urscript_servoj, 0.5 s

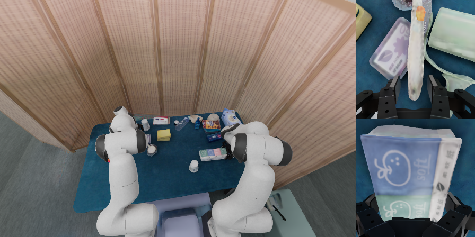R joints -8 24 -8 -133 36 144 -9, 462 -353 24, -3 31 -95, -99 -11 0, 85. L joints 4 40 10 -99 -30 127 127, 624 331 45, -7 -32 -95, -66 73 -20, 38. Camera -81 59 1148, 63 -4 -78, -3 -100 3
servoj([-0.1465, 0.4162, -0.1469, -2.3231, 0.6327, 2.5115, -0.1606]) # right
rq_move(0) # right
servoj([0.0634, 0.7009, 0.1702, -1.7344, -0.5250, 2.2161, 2.2167]) # left
rq_move(141) # left

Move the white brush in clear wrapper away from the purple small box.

rq_move(1) # right
rq_move(255) # left
